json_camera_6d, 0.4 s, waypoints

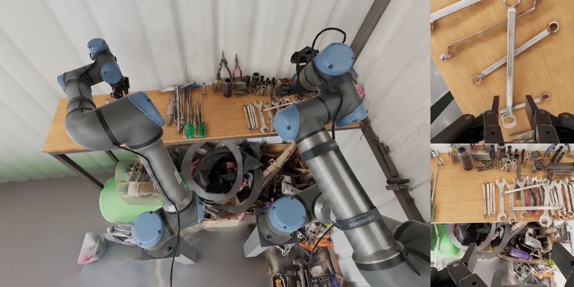R 283 -178 834, 0 6 100, 100 -9 0, 88. L -464 -234 1170, 2 51 86, 29 -82 48, 34. Camera 1050, -2 -51 -86
{"right": {"position": [0.283, -0.178, 0.834], "rotation": [-0.086, -0.994, 0.062, 0.996, -0.086, 0.003], "gripper": 0.088}, "left": {"position": [-0.464, -0.234, 1.170], "rotation": [-0.956, -0.238, 0.169, 0.291, -0.825, 0.485], "gripper": 0.034}}

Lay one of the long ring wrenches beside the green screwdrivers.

{"right": {"position": [0.283, -0.178, 0.834], "rotation": [-0.086, -0.994, 0.062, 0.996, -0.086, 0.003], "gripper": 0.088}, "left": {"position": [-0.481, -0.175, 1.291], "rotation": [-0.950, -0.271, 0.155, 0.312, -0.818, 0.482], "gripper": 0.034}}
